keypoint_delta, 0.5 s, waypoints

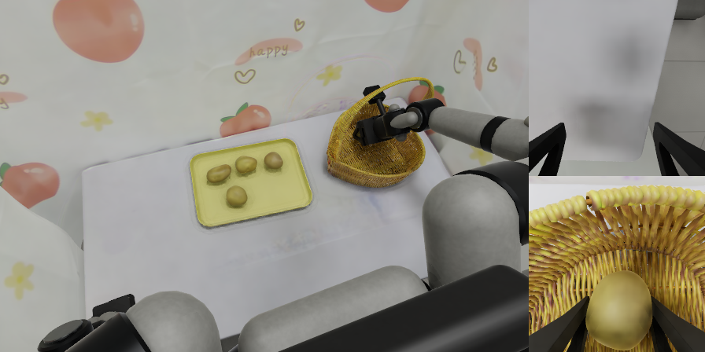R 278 789 554, -26 87 41, 93 12 35, 47. L -267 753 43, 0 100 0, 34 0 -94, 70. Camera 822, 0 88 47, 100 0 0

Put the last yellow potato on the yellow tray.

R496501499513501506482498494 L500500500500500500500500500
